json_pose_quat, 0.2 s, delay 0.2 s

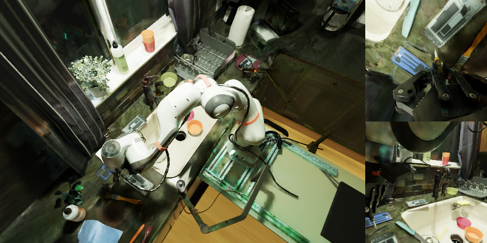R 597 -414 113, 9 -18 -98, 70 71 -7, 19. Camera 652 64 1182, -41 -32 -85, -62 79 0
{"arm": {"position": [0.597, -0.414, 0.113], "rotation": [0.076, 0.372, 0.922, -0.069], "gripper": 0.019}}

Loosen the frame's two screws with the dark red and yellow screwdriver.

{"arm": {"position": [0.597, -0.403, 0.103], "rotation": [0.119, 0.529, 0.832, -0.115], "gripper": 0.000}}
